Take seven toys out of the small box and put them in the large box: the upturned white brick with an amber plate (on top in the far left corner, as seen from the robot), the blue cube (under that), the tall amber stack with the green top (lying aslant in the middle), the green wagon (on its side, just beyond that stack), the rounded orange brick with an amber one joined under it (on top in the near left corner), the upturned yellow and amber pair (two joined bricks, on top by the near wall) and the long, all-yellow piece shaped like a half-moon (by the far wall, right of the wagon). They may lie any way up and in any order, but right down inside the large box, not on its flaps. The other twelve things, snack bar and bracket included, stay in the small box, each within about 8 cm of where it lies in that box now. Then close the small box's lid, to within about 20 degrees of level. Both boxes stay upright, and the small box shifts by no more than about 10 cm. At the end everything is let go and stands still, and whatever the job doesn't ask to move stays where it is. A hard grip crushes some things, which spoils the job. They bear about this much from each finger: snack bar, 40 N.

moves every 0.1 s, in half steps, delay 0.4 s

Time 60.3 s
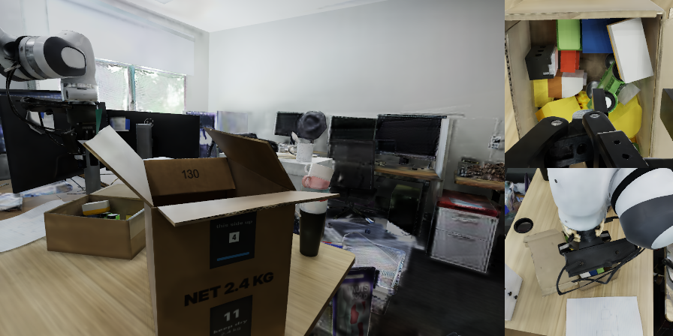C512 R384546436506600495514504599040e364431331

R478516529506494502500
R481512526506496502500
R483508524506496502500
R482508522506496502500
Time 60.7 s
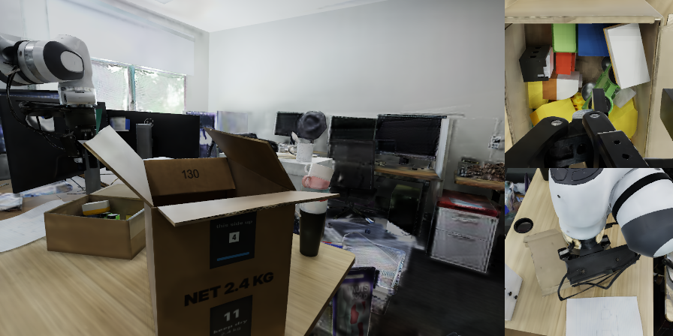C512 R383548438509599495512503599040e364431333

R482508522506496502500
R483508518503496503500
R489506511
R494504507
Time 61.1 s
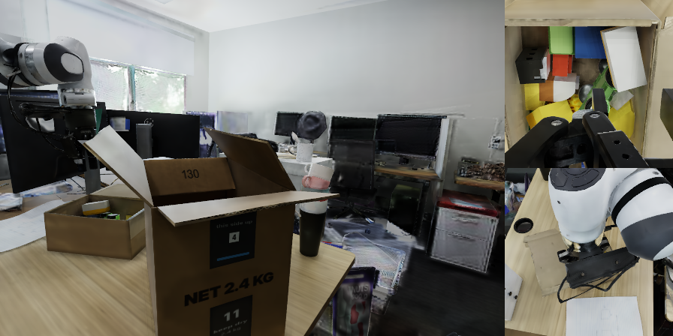C512 R382549439509599496512503599040e365431334

hold
hold
hold
hold
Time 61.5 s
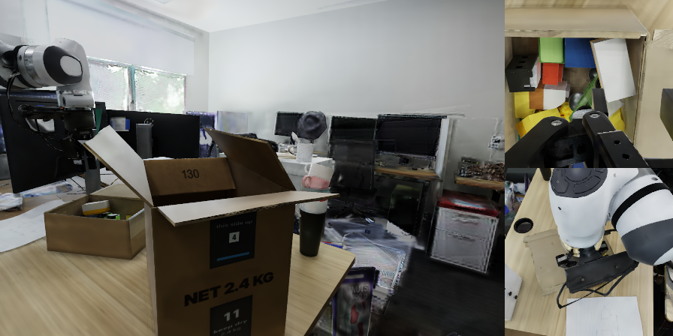C512 R380550441509600498510501599040e365432335

hold
hold
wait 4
R502528501500500500460
R501558502502500501460
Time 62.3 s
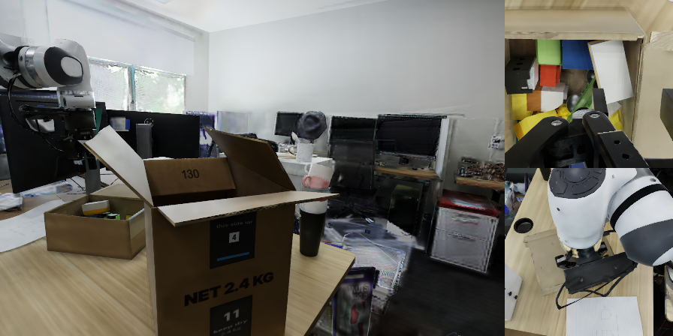C512 R380550441509600498510501599040e365432336

R501558502502500501462
R504572499501500498472
R506572500501502496483
R509560498501502496493
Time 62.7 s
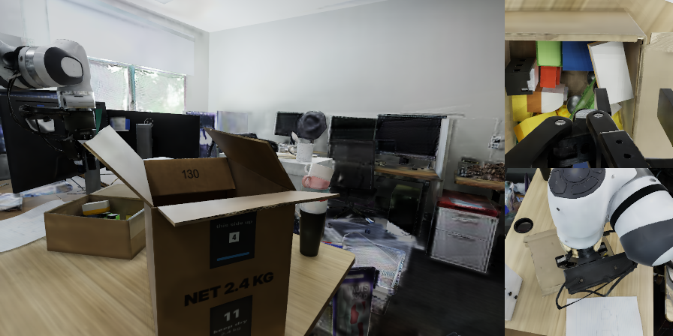C512 R380551441508600498510501599032e365432336

R509558498
R509550498
R509546498502502494500
R509536496502502494500
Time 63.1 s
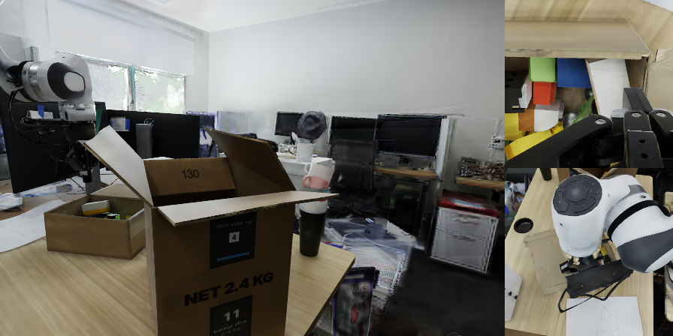C512 R379560442507600498509501600000e367434341

R507530496502502494500
R507526496
R507522496502504494500
R507522496
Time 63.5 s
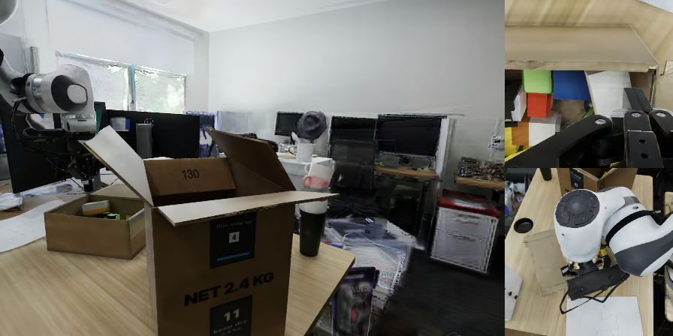C512 R379567442506600498509501600000e369436344

R505524497
R505524495
R503526495
R503520495
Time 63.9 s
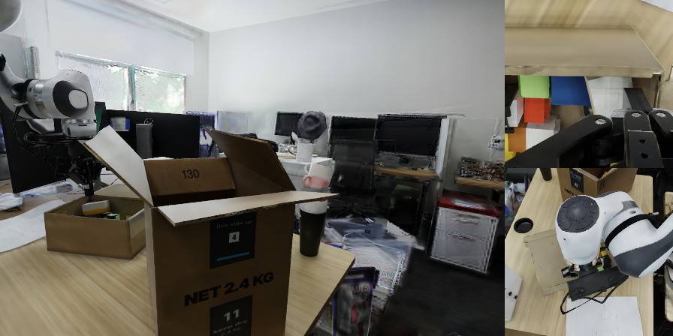C512 R380570442506600498510501600000e369437346

R503516495
R503510495
R505508495
R505508495
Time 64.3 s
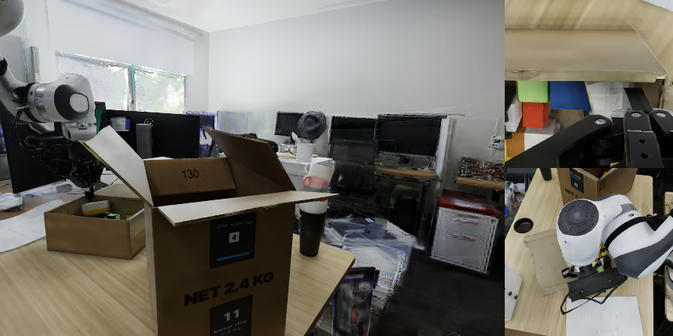C512 R380572442507600498510501599000e370437347

R505508495
R503506495
R501504496
hold
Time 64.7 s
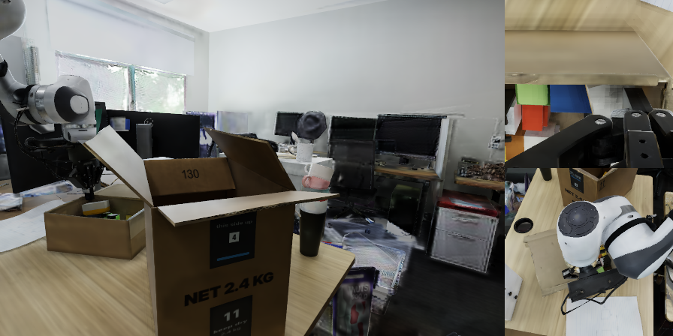C512 R380573442507600498510501599000e370438348

hold
hold
R501508498
R501516498
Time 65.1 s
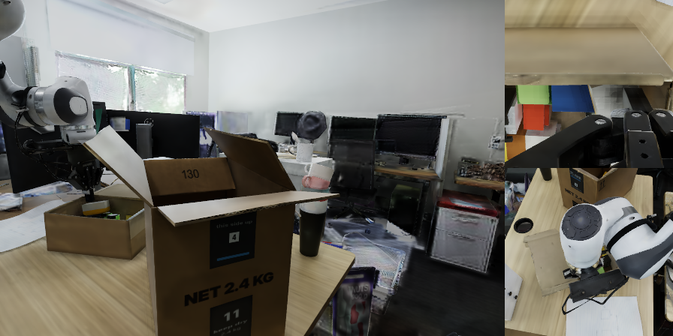C512 R380574441509600499511500599000e370438348

R499516498
R498512499
R499510498
R498510493
R497508487
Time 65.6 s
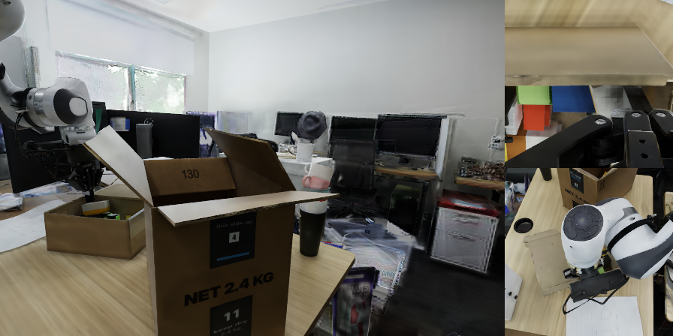C512 R380575441509600499511500599000e370438348

R496508482
R496508476
R496508470
R497508466
R495508464
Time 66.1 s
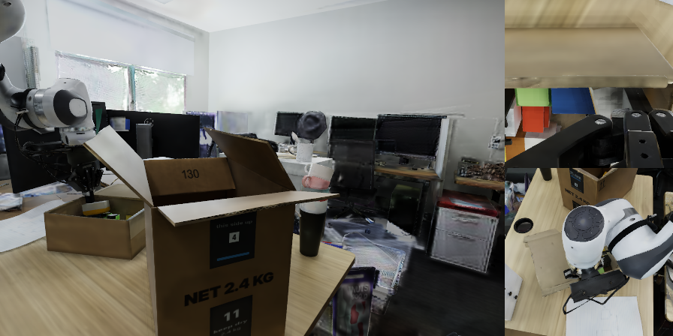C512 R380575441509600500511499599000e370438348

R495508464
R496508462
R498508460
R498508460
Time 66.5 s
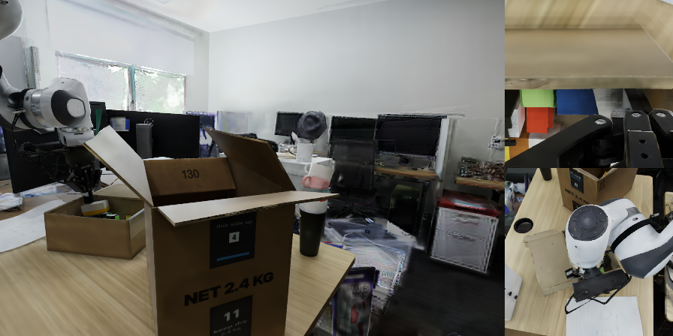C512 R380575440509600500511499599000e369437347

R498508460
R499508458
R498508462
R499506467
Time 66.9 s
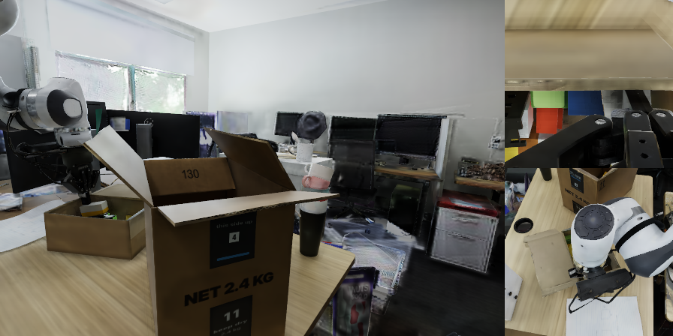C512 R379575438509600501510498599000e369436345

R499498473
R500490477
R501456482
R501422488
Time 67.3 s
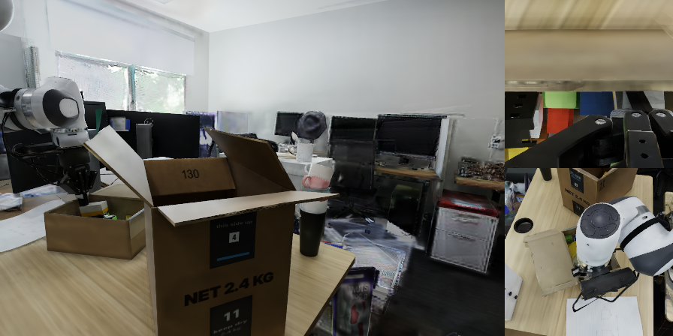C512 R379575435510600501510498599000e368436344

R502402494506490502500
R500396500514478502500
R498402499520468501500
R497412497525464500500
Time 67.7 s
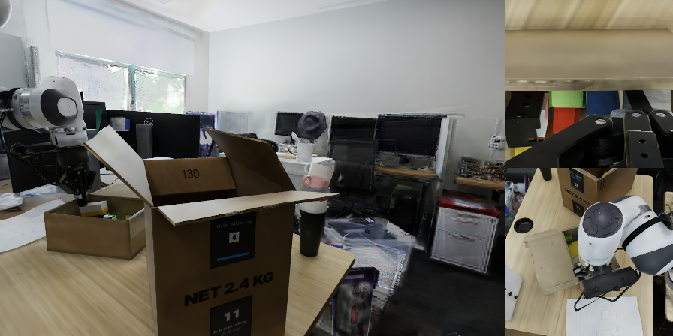C512 R379574434510600501511498599000e367435342

R498438491518472501500
R502462486510482501500
R502482484504490501500
R503492488
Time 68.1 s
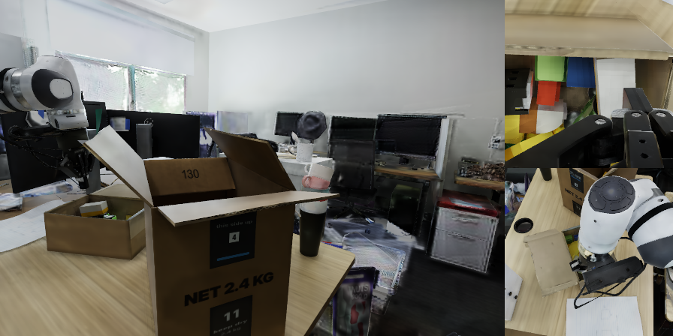C512 R379561437509599510502490599000e364431334

R502496492
R503494495
R503494495
R501494496
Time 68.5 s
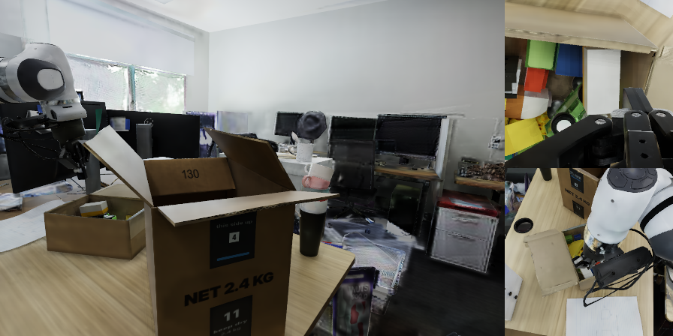C512 R379555437509598516494484599000e362429327

R497496497
R494498498
R496500499
hold
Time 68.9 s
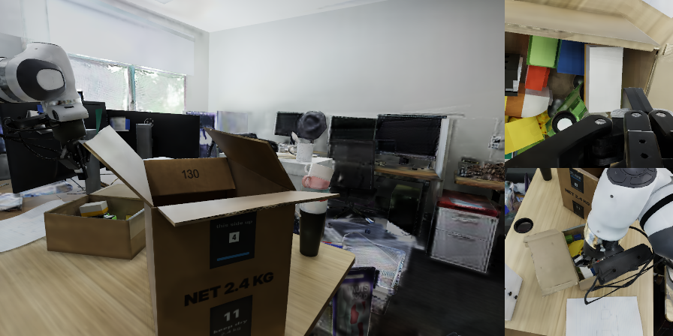C512 R380555436507598517493484598000e362429327

hold
hold
hold
hold
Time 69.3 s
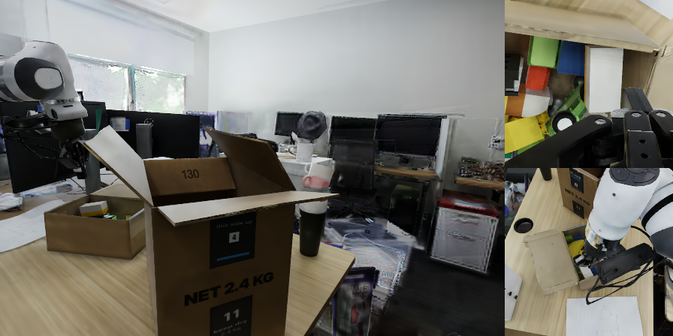C512 R379555436507598517492484598000e361429326

hold
R499524504498502499540
R500550506498502499540
R500570506498502499540
R503582511500504500540
R503582513500504500534
R503576513500504500525
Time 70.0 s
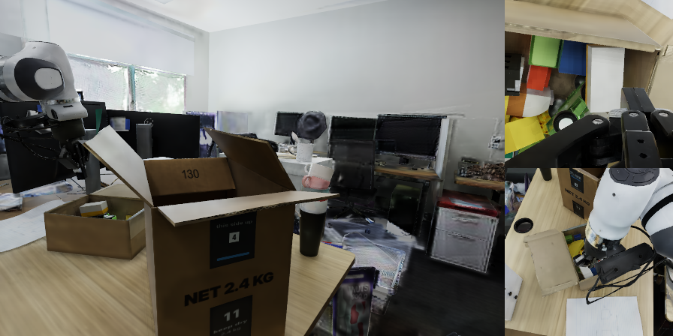C512 R379555435507598517492484598007e362429327

R503560513501502498515
R503548513501502498506
R503536513
R505530514
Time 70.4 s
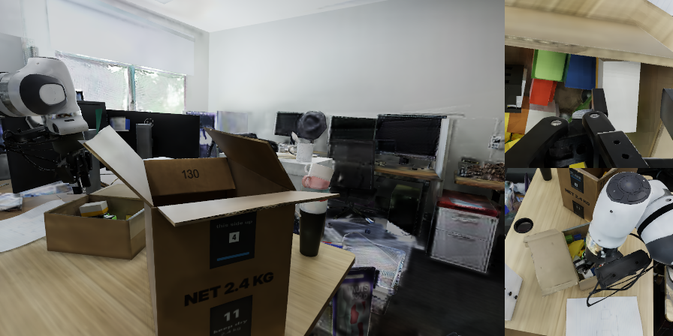C512 R379565435507599516493485599045e364431332

R507526514
R508524517
R508526517
R506528516
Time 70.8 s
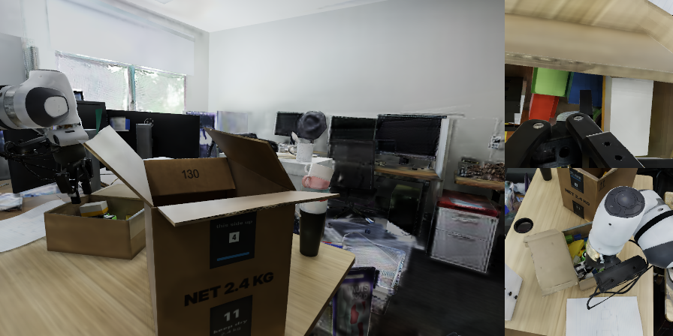C512 R379571435507599515493485599056e366433337

R506530516
R504530516
R504532516
R505532514
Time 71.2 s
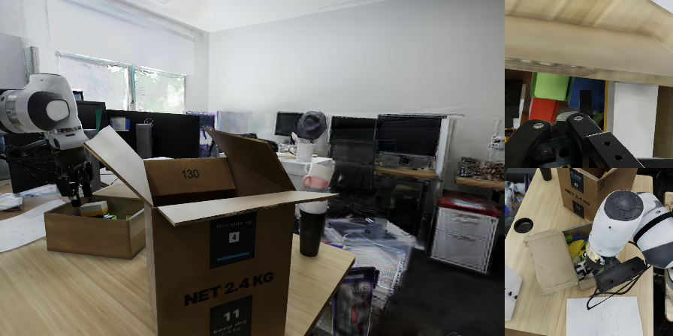C512 R379573435507599515493485599056e367433339

R502526515
R502520515
R500514515
R502510517
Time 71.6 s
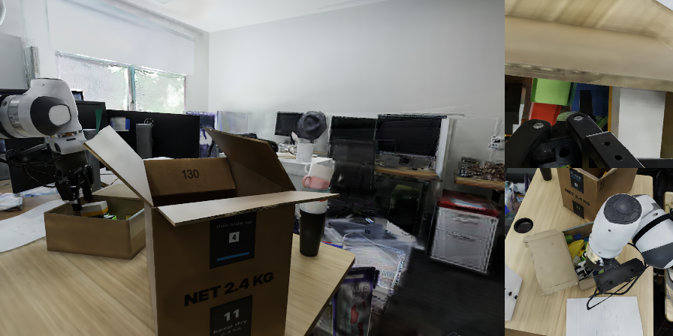C512 R379576435507599515493485599056e368434341

R502510517
R502510517
R500510515
R499508510
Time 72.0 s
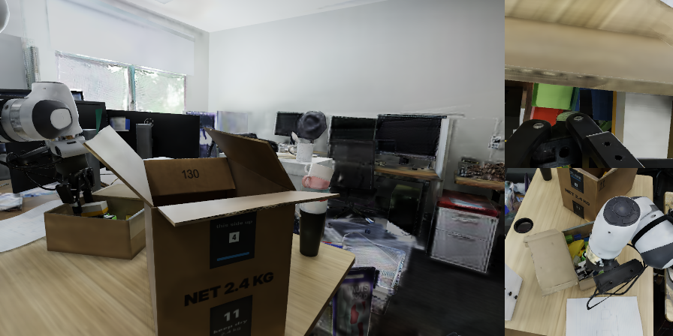C512 R380577435507599515493485599056e369435342

R500506506
hold
hold
hold
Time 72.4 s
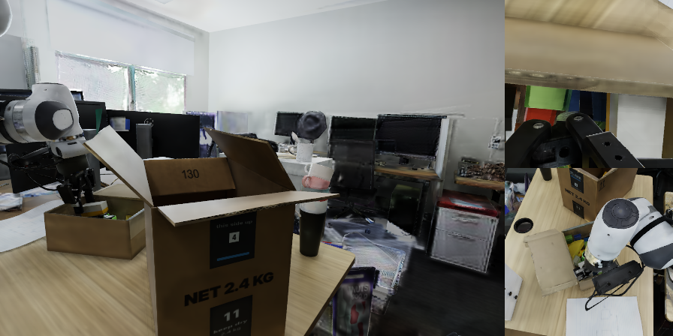C512 R380578436508598516494485599056e369435343

R501496498
R501496498
R501496498
R501496498
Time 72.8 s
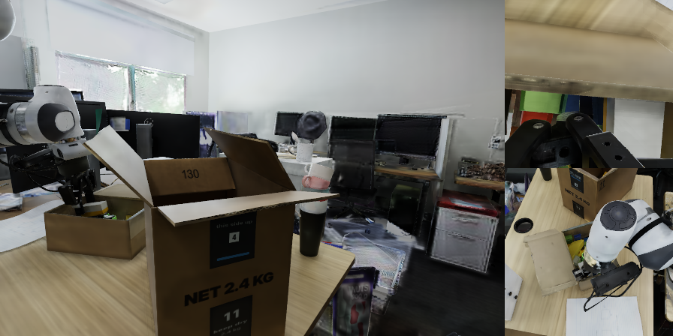C512 R380579437508598515494485599056e369436344

R501496498
R501496498
R501496498
R501496498500500500460
R501496498500500500460
R501496498500500500460
R499498498500500500460
R499500496500500500466
R499500496500500500466
R499500496500500500466
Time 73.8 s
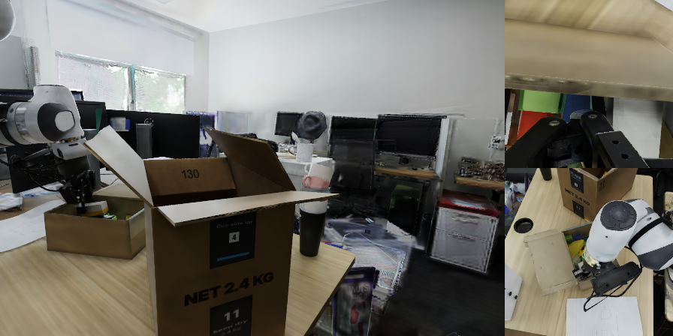C512 R380579437508598516494485599038e369436344

R499500496
R499500496
R499500496
R499500496
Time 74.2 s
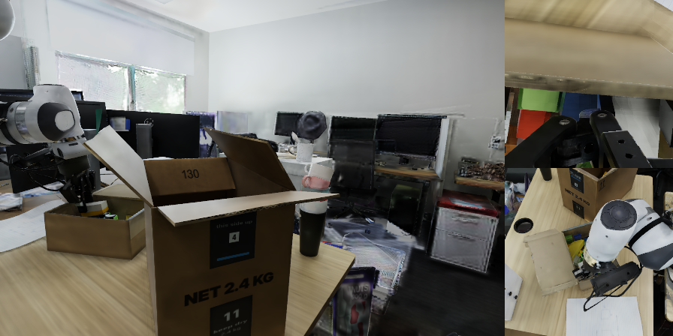C512 R380579437508598516494485599033e369436344

hold
hold
hold
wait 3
R502490501
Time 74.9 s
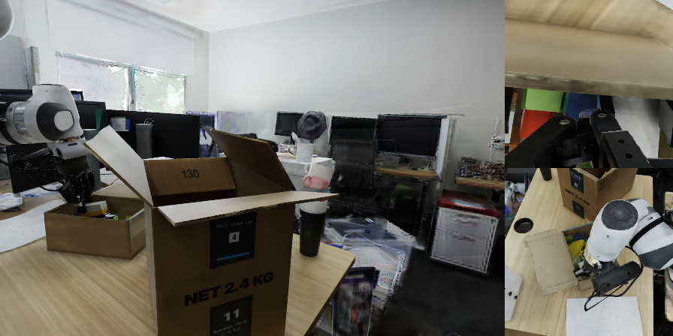C512 R380579437508598516494485599033e369436343

R505478497
R511444497
R516414494
R529382485496502501490
R539360477494502500490
R552358466493508502490
R562366463493512504490
R572382457492516506490
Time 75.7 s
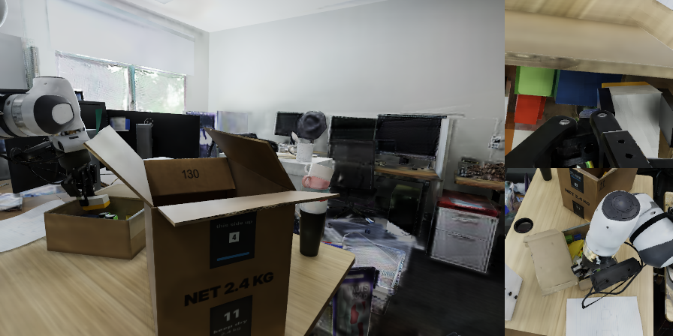C512 R382572438508598518495482598033e367434339

R578396455492520508490
R583408452492522508490
R586414450491524510490
R588420449491524510490
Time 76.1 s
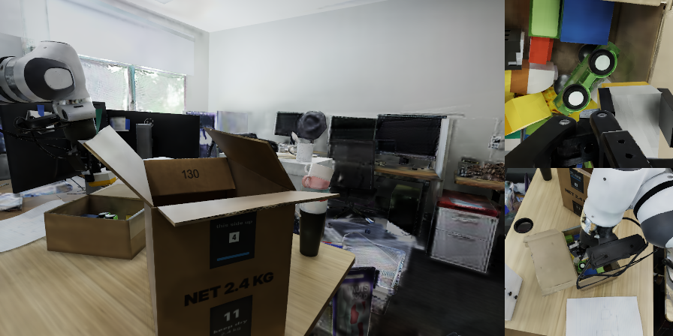C512 R390552434509598517501483599033e362429325

R588422449491526512490
R583430452491524512490
R576438456493522512490
R561450465493518511490
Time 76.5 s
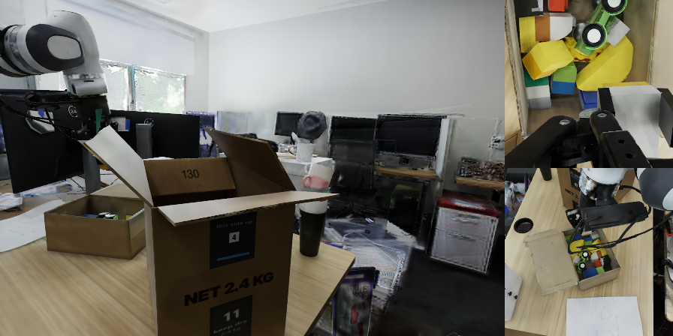C512 R404538427510599514515485598033e360428315

R559454464493518511490
R560456462493518511490
R557458464493518511490
R561460458495520511490
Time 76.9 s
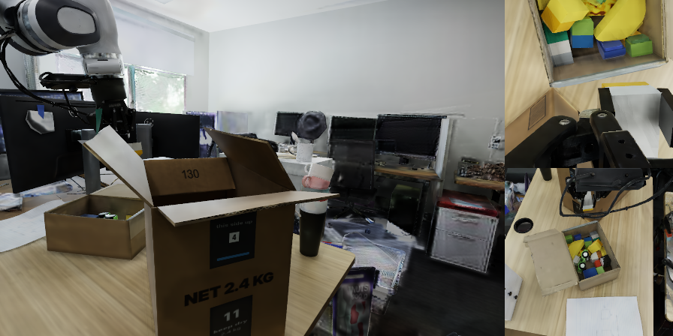C512 R417529419509599510528487595033e359427311

R562462454495520511490
R557464455495520511490
R559466451493520511490
R560468448493520511490
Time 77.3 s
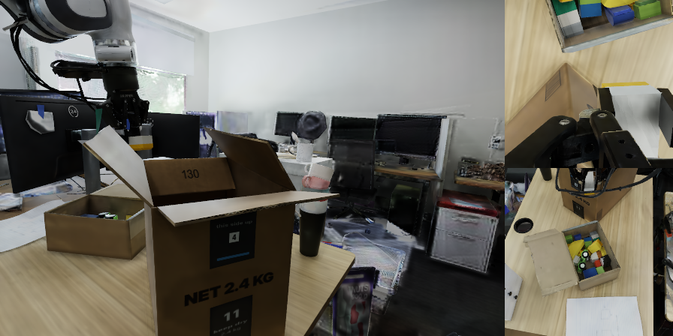C512 R427523413508599508538489592033e359427310

R557470451493520511490
R558474445493520511490
R559476441494520509490
R556480445494520509490
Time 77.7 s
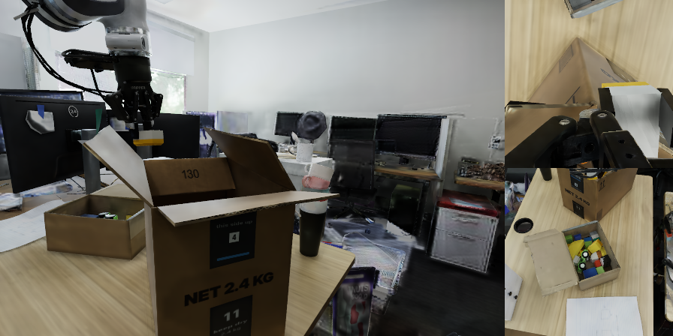C512 R437519405507600506547491588033e359427309

R557482441494520509490
R560484437494520509490
R558486439494518509490
R561488435492518508490
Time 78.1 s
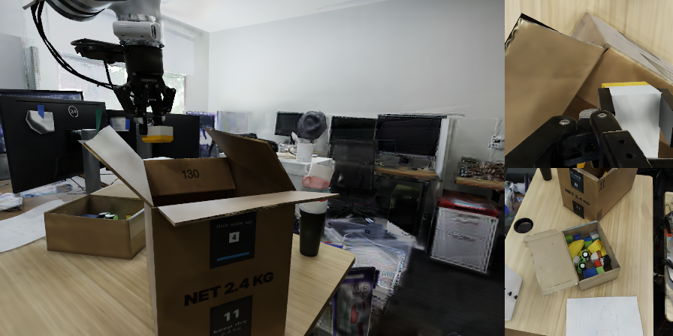C512 R446516396505600505556493582033e360427308

R561488434492518508490
R560490439492516508490
R563492436492518508490
R562494438492518508490
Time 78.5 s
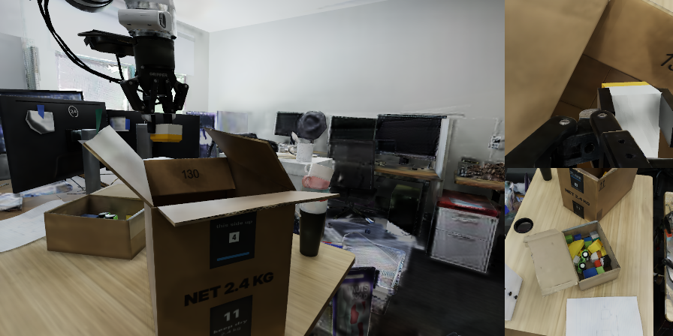C512 R454514386503600504565494576033e361427307

R560496439492516508490
R544498458492510508490
R538498465494508509490
R534496472494506509490
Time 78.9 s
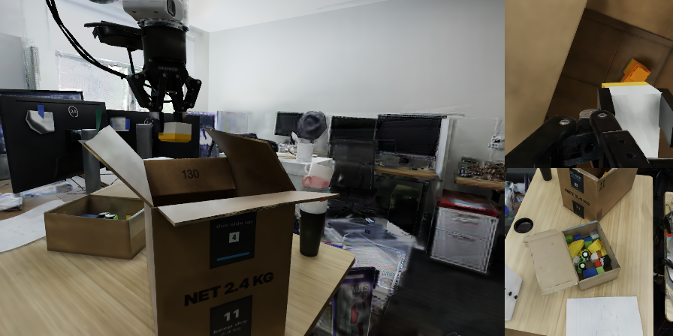C512 R462512376503600503572496569033e362427307

R532496471494506509490
R532496473494506507490
R529498477494504507490
R524498481494502507490
